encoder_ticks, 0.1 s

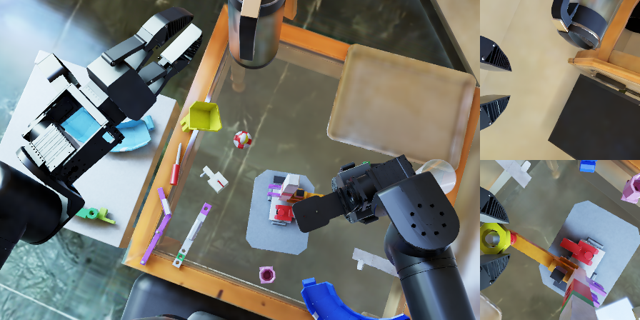R joints -11 -18 33 -79 74 -12 75, 339 -136 110, 0 1 -100, 76 65 1, 35. L joints 24 23 1 -114 133 19 2, 444 179 429, 89 -45 1, 17 36 92, 29. Camera 172 16 1086, 18 6 -98, 31 -95 0
1926,1848,2426,1149,2894,1908,2900,35,2317,2308,2059,745,3559,2269,2075,29

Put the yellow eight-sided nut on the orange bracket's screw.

1922,1851,2428,1162,2896,1906,2891,0,2317,2308,2059,745,3559,2269,2075,30
